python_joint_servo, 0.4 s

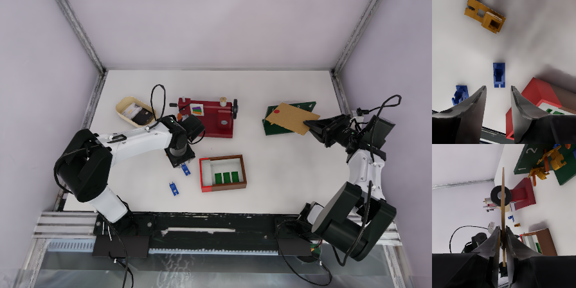R joints -34 67 39 -12 -61 50, 294 -314 211, 80 51 -31, -21 -24 -95, 3. L joints -43 95 60 -51 -16 -73, 222 122 62, 25 16 -96, 51 -86 -1, 30. Camera -147 -22 874, 48 2 -88, 2 -100 -1
right.servo_j([-0.595, 1.173, 0.679, -0.205, -1.072, 0.870])
right.gripper.move(0.003)
left.servo_j([-0.747, 1.657, 1.052, -0.885, -0.288, -1.266])
left.gripper.move(0.030)

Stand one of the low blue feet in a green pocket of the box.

right.gripper.move(0.000)
left.servo_j([-0.746, 1.661, 1.044, -0.873, -0.294, -1.272])
left.gripper.move(0.031)
